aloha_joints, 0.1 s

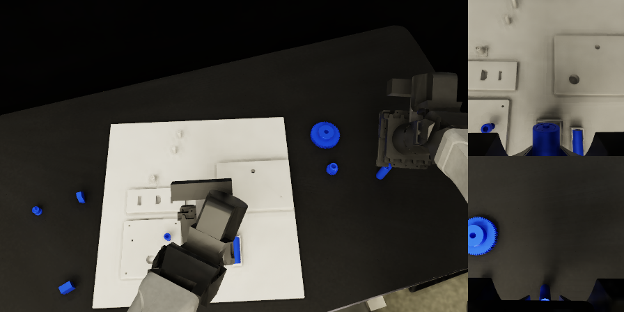R joints -20 106 78 -36 0 1, 378 -391 57, 40 -15 -90, -36 -93 0, 37. L joints -42 105 73 -28 -15 -25, 324 -11 53, 54 -13 -83, -23 -97 1, 30. Camera 146 -5 777, 42 -12 -90, -29 -96 0
[-0.740, 1.833, 1.270, -0.481, -0.270, -0.436, 0.40, -0.357, 1.858, 1.359, -0.630, 0.001, 0.010, 0.49]

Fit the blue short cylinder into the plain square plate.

[-0.740, 1.844, 1.272, -0.481, -0.247, -0.433, 0.25, -0.356, 1.894, 1.336, -0.615, 0.002, 0.011, 0.49]
